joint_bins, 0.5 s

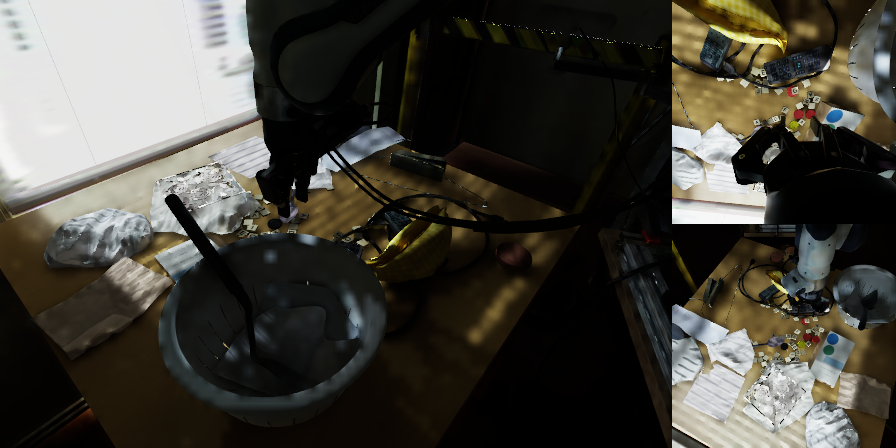R joints 5 36 -8 -95 5 131 11, 682 -23 128, 0 0 -100, 26 97 0, 49. Camera 466 484 534, 20 -74 -64, -96 -28 2

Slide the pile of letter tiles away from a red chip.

128 134 133 117 127 145 107 124
